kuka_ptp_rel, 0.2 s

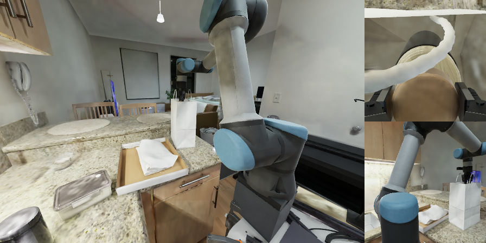R joints -194 -67 83 -105 -90 -88, 654 -25 201, 0 0 -100, 96 -27 1, 47. Camera -130 440 323, 82 -50 -29, -52 -86 1

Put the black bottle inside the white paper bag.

PTP_REL {A1 0.03, A2 -0.04, A3 0.07, A4 -0.02, A5 0.00, A6 0.03}
GRIP(7.9)
